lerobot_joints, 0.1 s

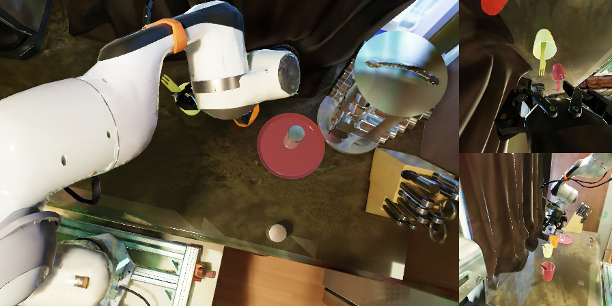R joints 7 6 -42 -127 44 106 -138, 460 -132 198, 14 66 -74, -98 19 -2, 80. Camera 146 -314 1024, 20 4 -98, 22 -98 0
{"j1.pos": 6.5, "j2.pos": 5.6, "j3.pos": -41.6, "j4.pos": -127.3, "j5.pos": 44.0, "j6.pos": 106.1, "j7.pos": -138.5, "grip.pos": 91}

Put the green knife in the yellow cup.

{"j1.pos": 6.2, "j2.pos": 2.2, "j3.pos": -42.5, "j4.pos": -124.2, "j5.pos": 39.6, "j6.pos": 101.8, "j7.pos": -133.5, "grip.pos": 100}
